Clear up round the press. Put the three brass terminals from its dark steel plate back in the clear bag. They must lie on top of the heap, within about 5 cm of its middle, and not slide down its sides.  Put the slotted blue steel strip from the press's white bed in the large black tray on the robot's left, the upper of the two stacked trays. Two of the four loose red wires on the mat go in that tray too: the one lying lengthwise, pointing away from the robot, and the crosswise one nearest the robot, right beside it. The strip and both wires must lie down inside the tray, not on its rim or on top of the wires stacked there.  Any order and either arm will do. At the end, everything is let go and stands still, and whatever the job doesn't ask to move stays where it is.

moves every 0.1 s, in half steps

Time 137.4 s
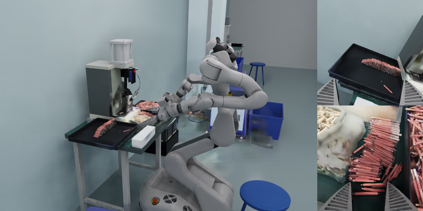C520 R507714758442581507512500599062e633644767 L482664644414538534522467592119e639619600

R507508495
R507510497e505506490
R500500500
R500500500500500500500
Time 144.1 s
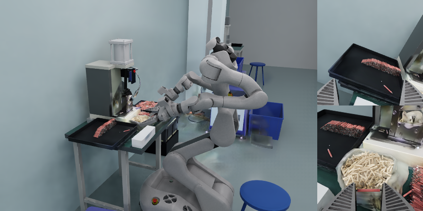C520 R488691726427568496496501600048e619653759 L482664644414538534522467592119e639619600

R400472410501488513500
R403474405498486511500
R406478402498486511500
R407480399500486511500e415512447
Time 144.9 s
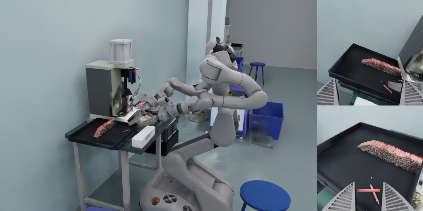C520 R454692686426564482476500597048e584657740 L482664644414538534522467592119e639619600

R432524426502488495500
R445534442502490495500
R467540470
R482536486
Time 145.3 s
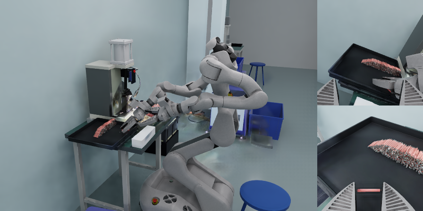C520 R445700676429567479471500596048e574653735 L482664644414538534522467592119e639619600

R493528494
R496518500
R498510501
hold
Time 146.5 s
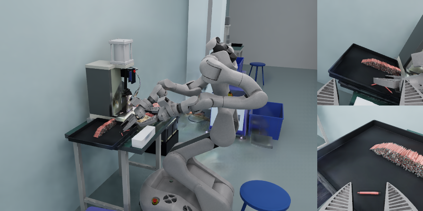C520 R448694678429566474466501594060e575652741 L482664644414538534522467592119e639619600

R537448595501484504478
R544476618501486502478
R546492634501488502491
R547494632501488504500
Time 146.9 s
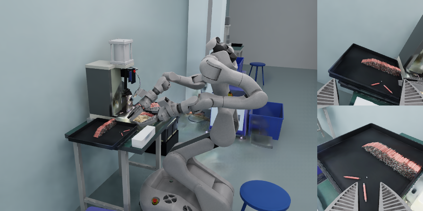C520 R457688699432564465456502590037e584647763 L482664644414538534522467592119e639619600

R545496637503488503500
R543496638503488501500
R538496640501488504500
R534496641501490504500
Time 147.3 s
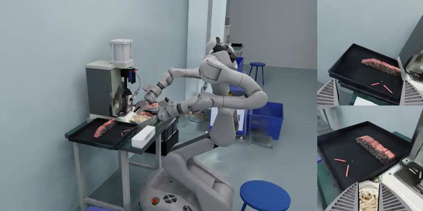C520 R465686724434562457446501584037e599634782 L482664644414538534522467592119e639619600

R526498644503490501500
R519496643503488501500
R511490644501488504500
R509488643500490504500
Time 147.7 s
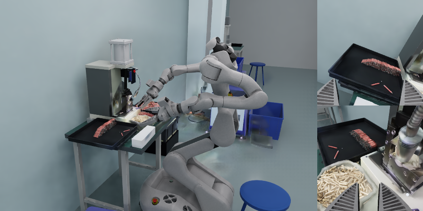C520 R470685752438561451438501579037e606625788 L482664644414538534522467592119e639619600

R508490635499490503500
R506490626501490504500e469506497
R498492604500490504500e455514490
R495502581497490503500
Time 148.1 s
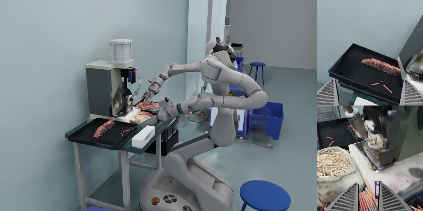C520 R472686776442561446432501574037e600625788 L482664644414538534522467592119e639619600

R480512542500494504500
R466520507
R475520486
R484510487
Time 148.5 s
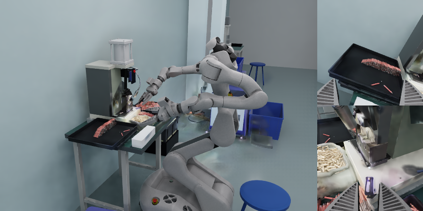C520 R469689778442560445431500572037e593628786 L482664644414538534522467592119e639619600

R491504495
R495500498
R496500500
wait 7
R497500497
R494502496
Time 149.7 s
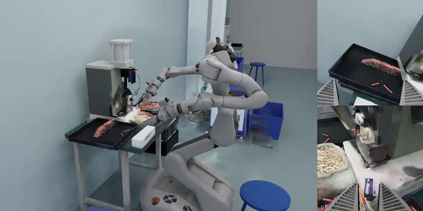C520 R467690777442560445431499572037e592628785 L482664644414538534522467592119e639619600

R493504494
R494504496
R494504496
R491504495
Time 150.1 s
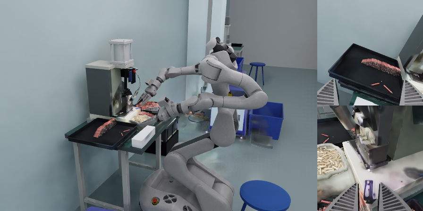C520 R466690776442560445431499572037e591629785 L482664644414538534522467592119e639619600

R491504495499502498500
R494504496
R493504494
R493504492
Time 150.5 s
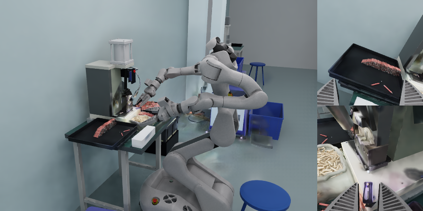C520 R464691775442560445431499573037e590629784 L482664644414538534522467592119e639619600

R493504494e500494504
R494504496e502494506
R491494504
R491498499501502502500
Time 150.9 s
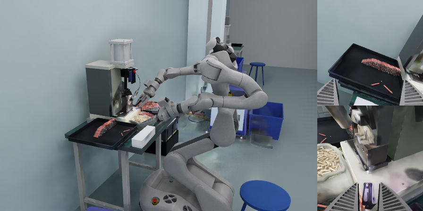C520 R463692775441560446432499573037e589629784 L482664644414538534522467592119e639619600

R493504494
R497506493
R500508494
R501512497
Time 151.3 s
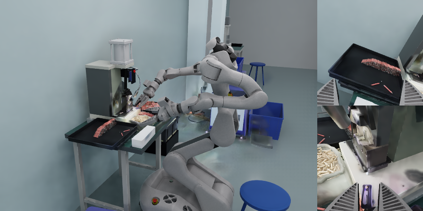C520 R462693774441560446432499573037e589629784 L482664644414538534522467592119e639619600

R502510499
R502508499
R502506499
R504506499
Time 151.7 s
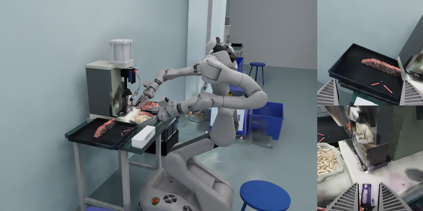C520 R462694774441560446432499573037e589629784 L482664644414538534522467592119e639619600

R504506499
R504506500
R503508501
R502508499
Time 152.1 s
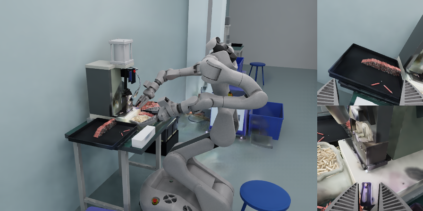C520 R462695774441560446432499573037e589630783 L482664644414538534522467592119e639619600

R504506499
R504506499
R504506499
R504508499
